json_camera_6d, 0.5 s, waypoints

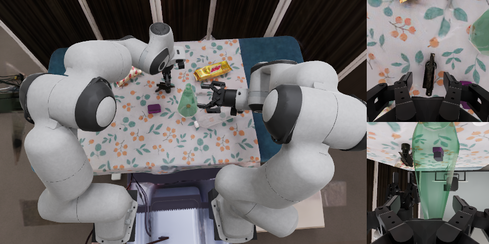R 76 -114 1018, -94 -11 32, -22 92 -33, 85. L -77 -209 1113, 1 35 94, 15 93 -35, 51. Camera 1077, -1 -36 -93
{"right": {"position": [0.076, -0.114, 1.018], "rotation": [0.257, 0.381, 0.888, -0.219, 0.918, -0.331], "gripper": 0.085}, "left": {"position": [-0.077, -0.209, 1.113], "rotation": [0.989, -0.143, 0.043, 0.149, 0.925, -0.349], "gripper": 0.051}}

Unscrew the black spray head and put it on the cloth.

{"right": {"position": [0.100, -0.102, 0.999], "rotation": [0.251, 0.399, 0.882, -0.196, 0.913, -0.357], "gripper": 0.085}, "left": {"position": [-0.081, -0.210, 1.087], "rotation": [0.989, -0.142, 0.050, 0.151, 0.925, -0.348], "gripper": 0.051}}
